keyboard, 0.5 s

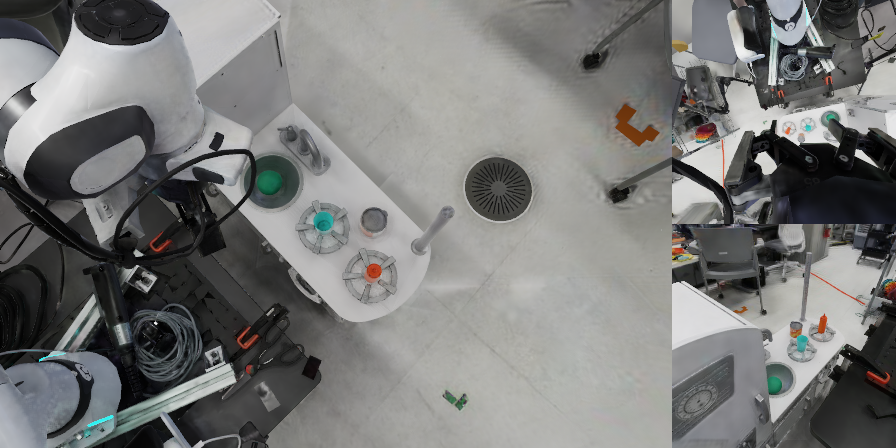R -186 716 171, -6 97 -25, -50 19 84, 88. Camera 1376, 0 97 23, 100 0 0

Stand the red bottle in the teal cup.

> d30 f41 w9 q1
